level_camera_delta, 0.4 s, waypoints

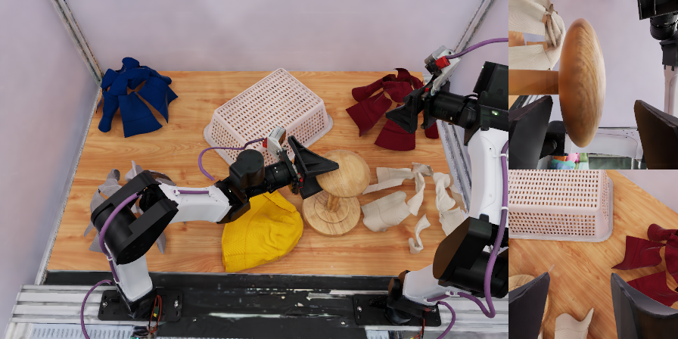R 317 663 554, -65 34 68, 72 1 69, 60. L 155 733 419, 94 -2 34, -1 -100 -1, 80. Camera 951, -2 86 51, 100 2 0

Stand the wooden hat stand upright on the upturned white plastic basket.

R500500500500500500501 L513509504498500503499
